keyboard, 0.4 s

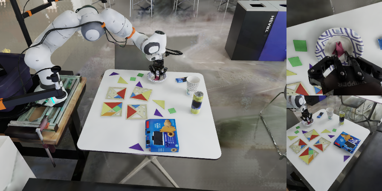R 104 891 1247, -1 100 -1, 94 0 -34, 28. Camera 920, 0 65 76, 100 0 0

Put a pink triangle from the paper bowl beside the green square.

> a59 r22 s65 k1 q22 l4 x1
